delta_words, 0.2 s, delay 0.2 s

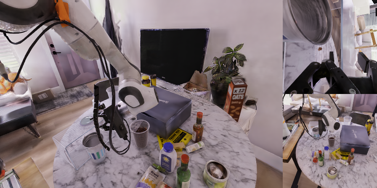R -270 430 543, -90 43 8, -39 -88 28, 50. Camera 579, -4 47 88, 100 9 0

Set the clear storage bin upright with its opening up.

R left 2 near 3 tipright 1 close 1
